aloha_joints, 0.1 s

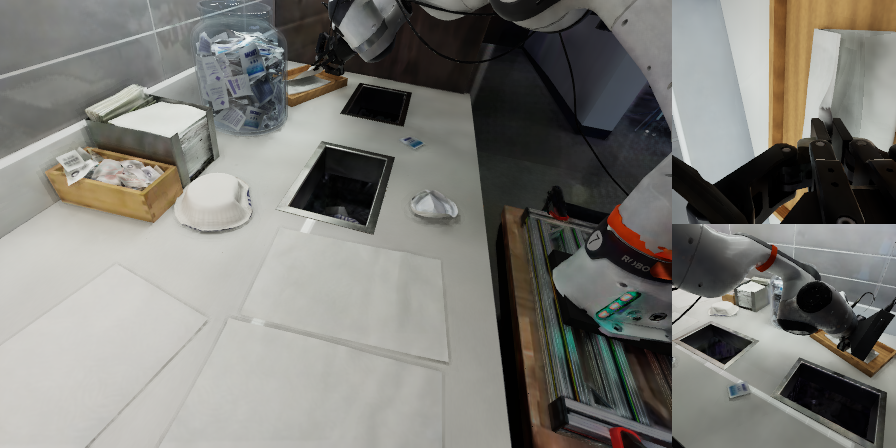R joints -41 62 11 -63 45 170 -155, 753 -541 70, 73 -26 -63, -60 19 -77, 9. Camera 372 510 400, 18 -73 -67, -95 -31 9
[-0.720, 1.076, 0.197, -1.103, 0.786, 2.975, -2.697, 0.10]

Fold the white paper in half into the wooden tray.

[-0.733, 1.052, 0.207, -1.146, 0.778, 2.974, -2.682, 0.00]
